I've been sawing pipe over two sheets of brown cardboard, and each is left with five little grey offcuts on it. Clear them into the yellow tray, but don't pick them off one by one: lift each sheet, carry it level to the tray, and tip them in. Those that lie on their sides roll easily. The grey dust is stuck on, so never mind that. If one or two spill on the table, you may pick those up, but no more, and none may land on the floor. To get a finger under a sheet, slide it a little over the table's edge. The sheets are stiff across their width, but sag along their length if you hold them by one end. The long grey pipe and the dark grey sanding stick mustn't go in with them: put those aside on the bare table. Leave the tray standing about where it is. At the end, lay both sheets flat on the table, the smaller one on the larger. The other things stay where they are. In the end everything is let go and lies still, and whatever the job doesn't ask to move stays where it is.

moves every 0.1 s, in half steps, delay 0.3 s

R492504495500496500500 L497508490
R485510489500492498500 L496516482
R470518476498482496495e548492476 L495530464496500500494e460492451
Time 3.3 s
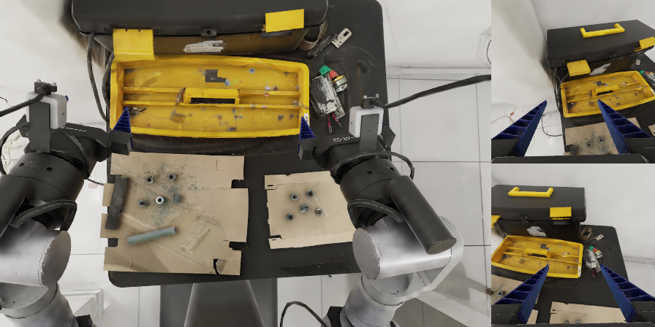C584 R554648284487560579599501516104e566641179 L447646287514558580598500483103e432641178

R457524469498476496495e566488470 L492542451496502500494e446486434
R470520474498482496500 L492536458
R468520473498482498494 L492536456496500500494
R459522469500476496495e540488479 L492540451496502500494e469480436
R455528466498474494500e546486480 L491548445494502501500e462472431
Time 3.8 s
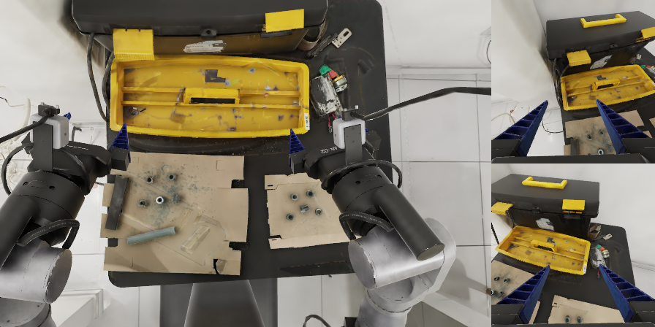C584 R547653279477562575596499529100e573639174 L445654278514559579598500483098e426640167

R472518478498484496500 L493532462
R470518478498484498495 L495530462496500500493
R461524471498478496495 L492538453496500500494
R457530465496476496500 L489550443e486468435
R472520476498484498500 L493532462e483474459
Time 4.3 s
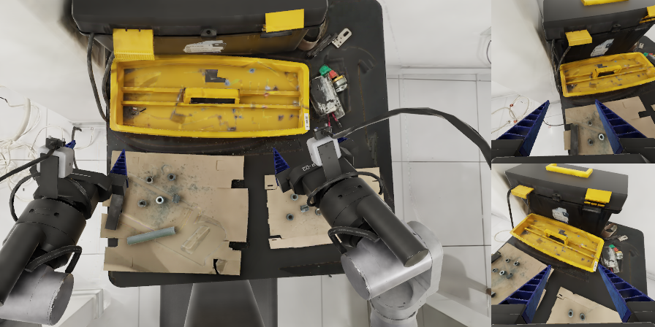C584 R538658272466564569588497547093e579637170 L443663267514562577598500482090e422635152

R472520476498484498494 L493536460494502502493
R461526471498478496494 L490540455494502501493
R457530465498474496500 L487550443494500501500
R472520476498484496500 L491532463
R474520478498486496495 L493534460496500500494
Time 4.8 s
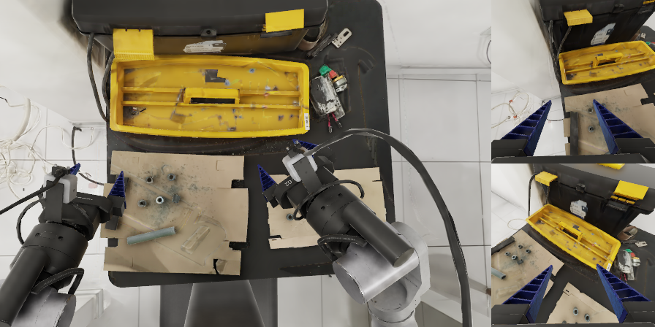C584 R529663266457566561579496561087e581636168 L441671257514564576598500481083e420629141

R461524471498478496495 L492540453496502500494
R457528465496474496500 L489552441492500501500
R472518478498484498500 L493534462
R472518478500484498495 L493534462496500500493
R461524471498478496495 L490540453496502502493
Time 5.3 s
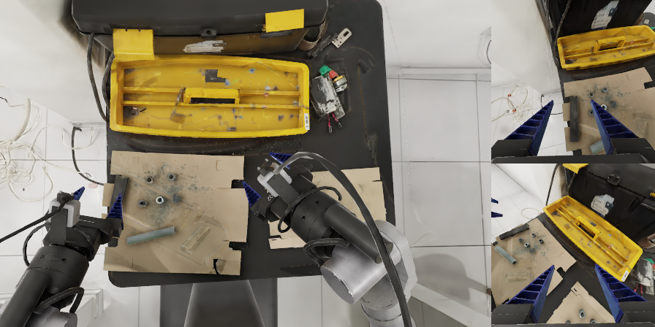C584 R520670258448569551566495575081e583636168 L439681245514566574598500481076e420622131

R457528465496476496500 L487552441494502502500
R472518476498484496500 L493534460
R470522474498482496494 L493532462496500500500
R457530465498472496494 L492534458
R457530464498474496500 L492538454494500501500
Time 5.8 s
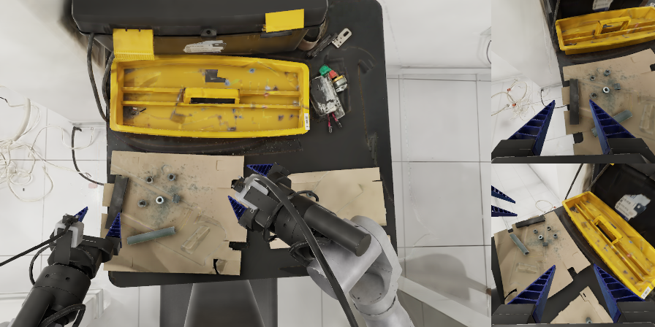C584 R511675252442571540552495585077e583636171 L436691234514569571598501480070e420615125

R457530465498476494495 L495528468494500501494
R451532462498472494495 L496518480498500500494
R455528466498474496500 L497514484
R455528464496474496495 L499508490
R450530460496472496495 L500502496
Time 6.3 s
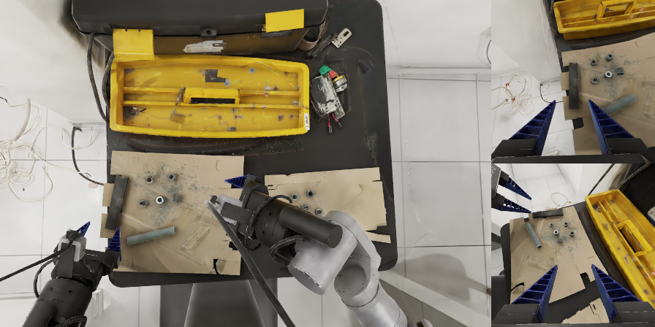C584 R500682243438574525532495595069e582636176 L435698226514571570598500480066e420612122

R455528466496476496500
R457530464496474496494
R455530462498472496495
R459526465498476494500
R476514480498486496500
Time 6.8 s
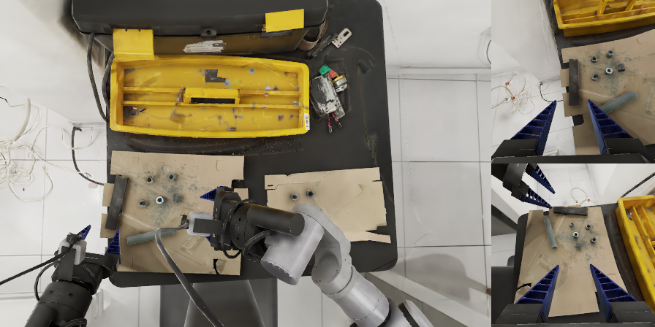C584 R489689234437577508508497600062e577638182 L434700224514571569598500480065e420611122

R481512486498488498500
R478516482498486498500
R476514480498488498500e494494529
R483512485500490498500e500492528
R489510491500492498500
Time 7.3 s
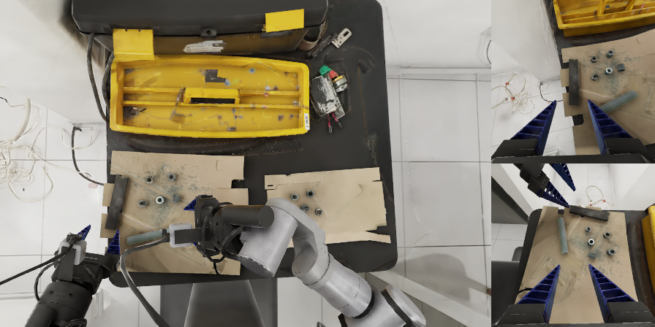C584 R480695227439579495490499599059e572638189 L434700224514571569598500480065e420611122

R491508491500494498500
R491504493
R494504495500496500494e504494518
R494504495500494500494e504492522
R496508496500494498500
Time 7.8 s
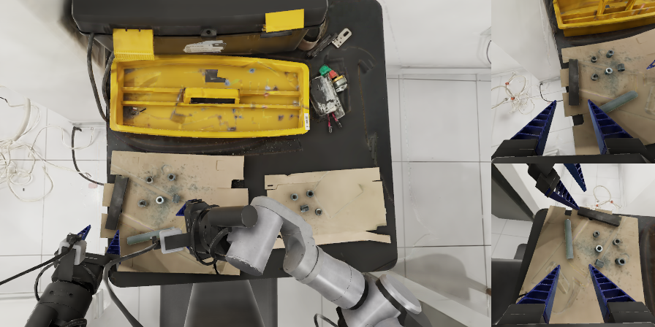C584 R477697224440580491484499599059e570637193 L434700224514571569598500480065e420611122

R494506495
R491504493500496500500
R494502497
Re503496512
Re503496510
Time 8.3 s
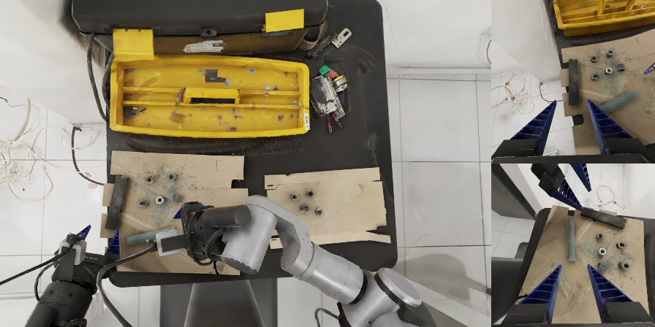C584 R475698223441580488480500598053e570637196 L434700224514571569598500480065e420611122

hold
hold
hold
R496510496 L502508506
R489518493 L505516512500502500500
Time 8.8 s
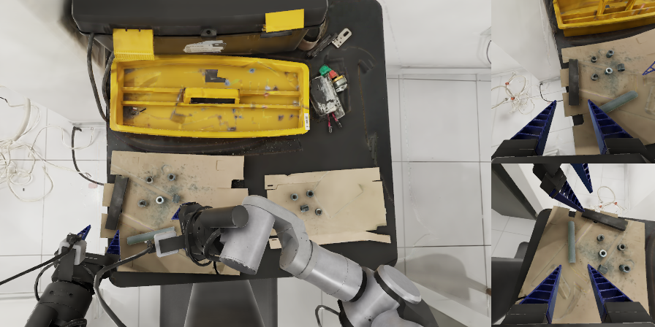C584 R475698223441580488480500598053e569636197 L434700224514571569598500480065e420612123

R473532488500498500491 L510528525500502500490
R463544485498498500491 L511540533500502500490
R469542487498498500487e473500514 L511538533500502498487
R475536492500500498491e482496520 L508530529500502500491
R484524495500500498492 L506518520500500500492
R488512497 L505512512
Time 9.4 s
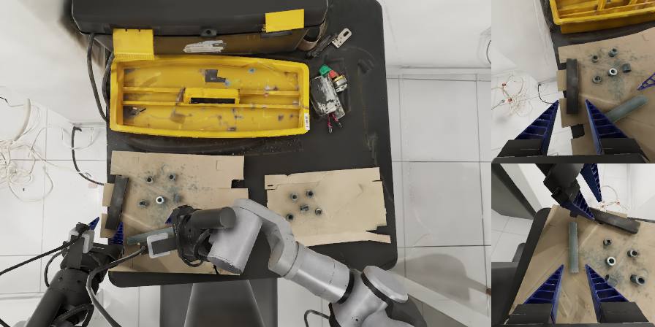C584 R468707220441579487479500598041e565637197 L436707229515571569598500479052e420618127

R494506501500500500465 L501506506500500500460
R496500498500500502466 L500500504502500500460
R498498500502500502482e505496508 L500500502500500500470
R498498500500500500482e505496510 L500500500500500500475
R498498500500498500482 L500498502500500500475
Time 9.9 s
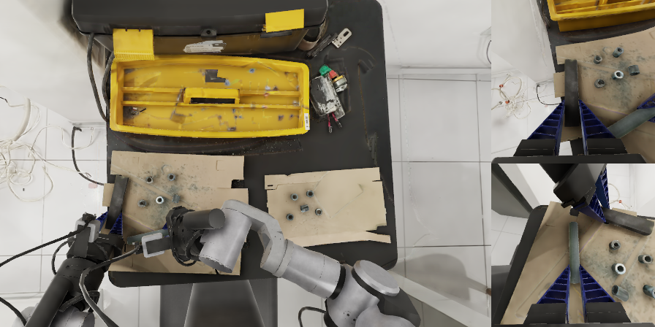C584 R466710220441580487479501598019e562637199 L437710232515571569598500479026e420621131

L500500502500500500475
R498476500 L500476502
R498454500 L500454502
R498444504 L498444502
R500444504 L498444500
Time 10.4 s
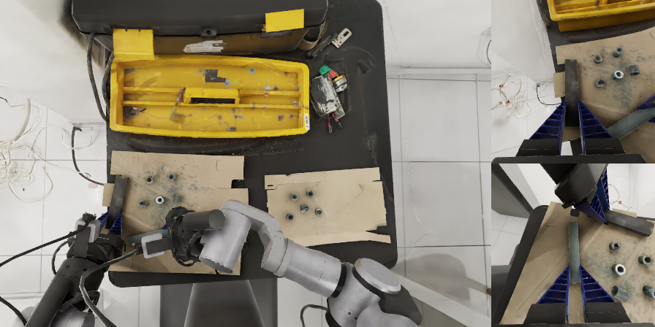C584 R466709219442580486479501598019e563636200 L437709232516571568598500478026e420621130

R500466504 L498466500
R500488504e507492513 L498490502
Re505494512
hold
hold
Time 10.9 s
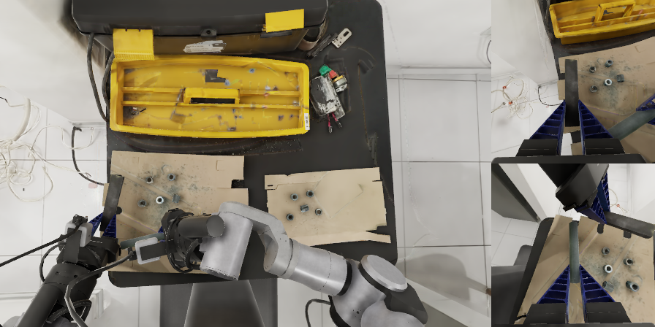C584 R466699219441580487479501598019e565635201 L437699232516571569598500478026e420617127

hold
R510500505500506500490
R523500510500512500490
R544498518500522500490
R558496527500530500490
R544498518502520500490
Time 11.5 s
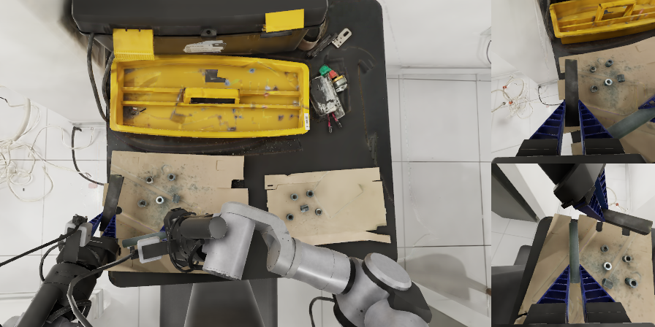C584 R468699220441580488481501598019e567635201 L437699232515571569598500478026e420617127

R542496519502520502490
R556494525500528502490
R554498522500524498490
R548496522500524500490
R558496525500530500490
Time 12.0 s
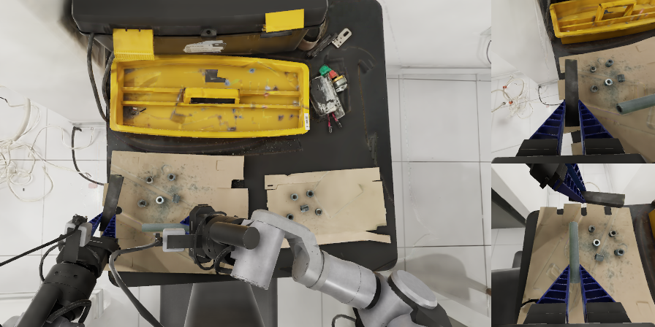C584 R483698226440580503506500600019e578635193 L437699232515571569598500479026e420617127

R552500522500524500490
R548496520500524502490 L510498503500504500490
R560496527502530500490 L519498506500510500490
R552498522502524500490 L521496506500510500490
R550496522500524500490 L537494511500516500490
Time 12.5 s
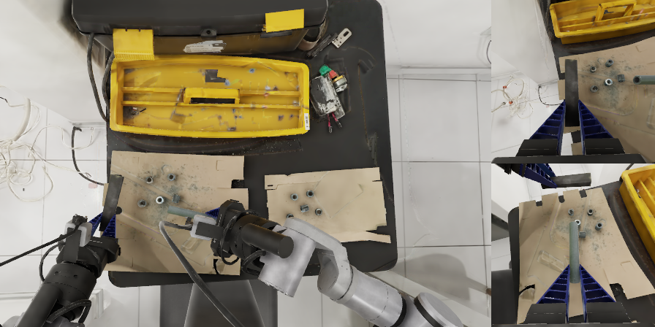C584 R495698231442580517529501596019e587633183 L437699232516571569598500478026e419618128

R562496527500530500490 L556492517502526500490
R552498522500524500490 L550492518502522498490
R552498522500524500490 L552494518500522498490
R563494529502530500490 L564494521500528500490
R554498522502524498490 L554494518502524500490
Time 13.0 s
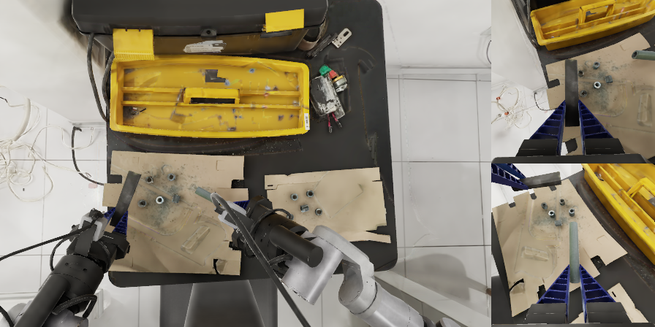C584 R509697237447580529549501587019e592631175 L446698235525571566593500464026e414619132

R550498520500522500490 L554494518500524500490
R560496525500528500490 L564496519498530500490
R554498522500524500490 L554492520502524498490
R552496522500524500490 L552494516502524500490
R562496527502530500490 L564496517500528500490
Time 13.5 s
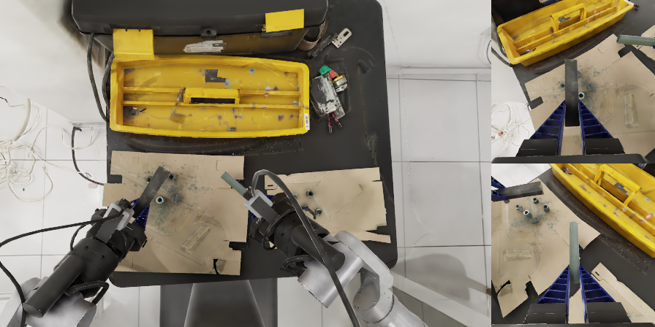C584 R522696242456580541568500573019e595629168 L460697240539571558583500444026e408623143

R554498522502524498490 L558494519500522500490
R550498520500518500490 L556498519500520500490
R558498525500520500490 L566500521500520500490
R566502527500520500490e503496490 L570500522502520500490
R566502525500516500490 L570500520500520498490
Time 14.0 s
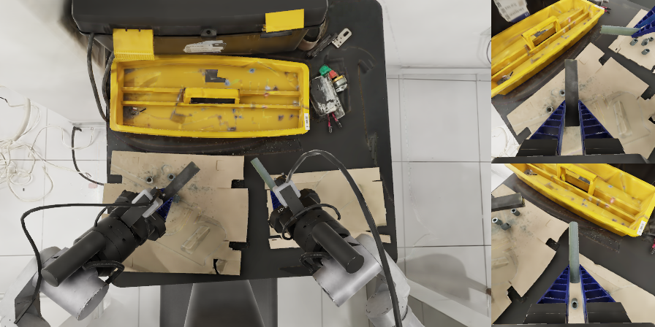C584 R537696249466580550583500555019e596627162 L475696245552571547568500426026e405628160

R568502526500514500490 L570502520500520498490
R573504528500512498490 L570502524502520500490
R548504518500508498490 L545502512500512500490
R546502518500508498490 L545500512500512500490
R558502523500510500490 L559504515498516500490
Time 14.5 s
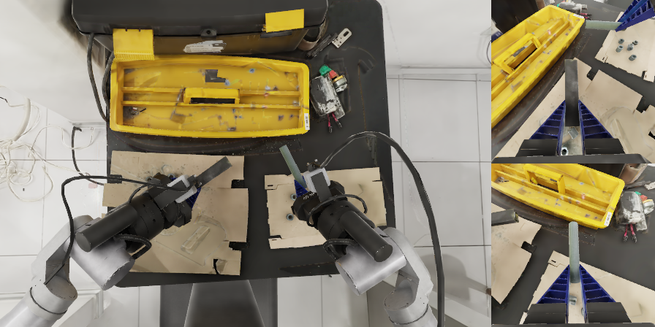C584 R554696255474580554590501543019e599625161 L493696251559571538554500416026e411633175

R575502530502512498490 L572500522500518498490
R550502520502508498490 L543502514500512500490
R548502520500506500490 L543502512500512500490
R560502525500508500490 L559504515500518500490
R577502530500512498490 L572500520500520500490
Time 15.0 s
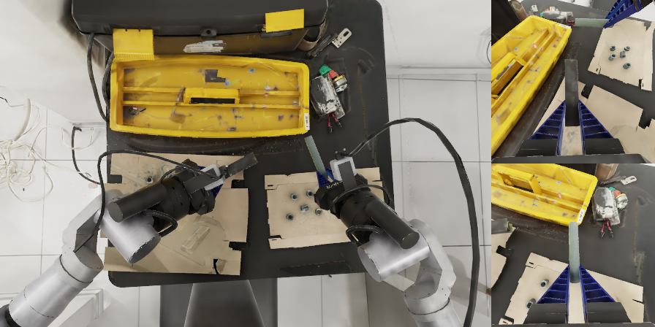C584 R567697260479580556593500536019e603622163 L505696256563571531544500410026e418636188

R548502518500508500490 L543502514500512500490
R550500520502508498490 L543502514500512500490
R560502525500510500490 L558506517500516500490
R573502530500512498490 L572500520500518500490
R548502520500508498490 L541504513500510500490
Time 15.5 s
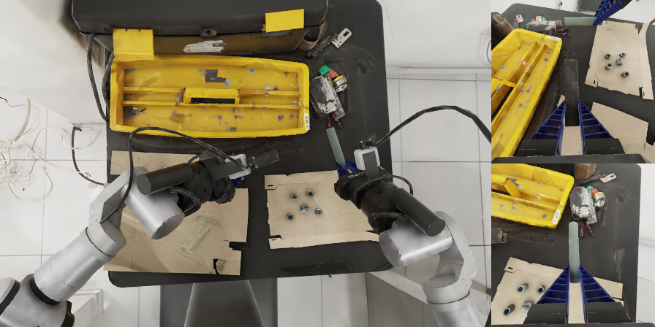C584 R580697265482580558596501529019e606619166 L518697260567571522531500405026e427635199

R544514516500506500490 L539514513500510500490
R550524520502506500490 L545528512500510500490
R554528518500506498490 L547524514500510500490
R531518509 L523518506e521480534
R521520506 L512518505e508482527
